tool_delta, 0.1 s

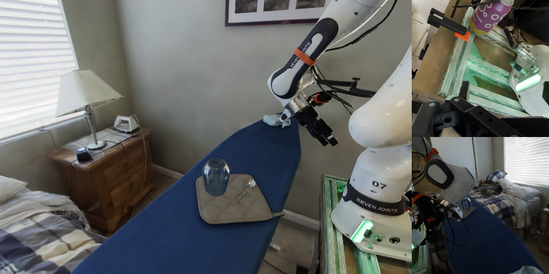R 460 355 658, 55 66 -51, -23 -47 -85, 87. Camera 435, -1 43 90, 100 2 0

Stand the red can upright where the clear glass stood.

R531488519501504521501
